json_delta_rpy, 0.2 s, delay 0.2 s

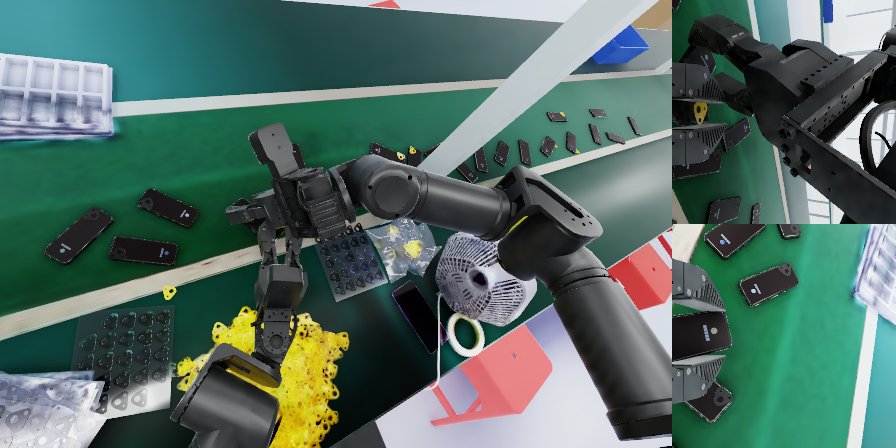R 567 11 85, 44 24 -86, 31 -94 -10, 50. L 508 -39 114, 89 -38 -25, -39 -92 0, 23. Camera 297 162 691, 26 -46 -85, -38 -86 34

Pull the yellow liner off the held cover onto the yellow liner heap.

{"right": {"position": {"x": 10.0, "y": 3.2, "z": -3.7}, "rotation": {"roll": -0.4, "pitch": -1.0, "yaw": -0.1}, "grip": 0.07}, "left": {"position": {"x": -8.7, "y": 3.8, "z": 2.8}, "grip": 0.15}}
